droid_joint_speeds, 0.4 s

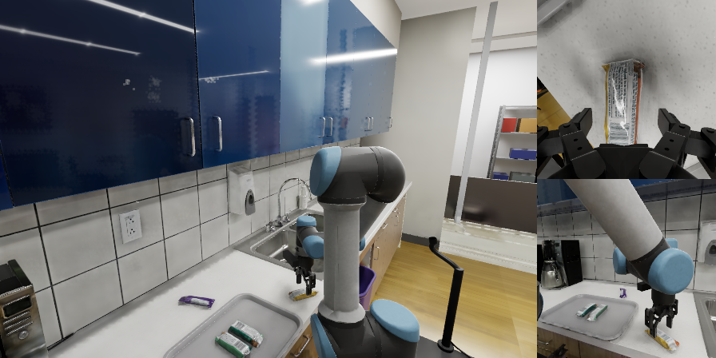R joints -229 -81 133 -142 -90 -106, 371 -222 42, 0 0 -100, 84 -54 0, 73. Camera -75 666 727, 56 -80 -23, -82 -57 0

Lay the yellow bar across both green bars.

[0.00, 0.03, 0.01, -0.04, 0.00, 0.00, 0.15]
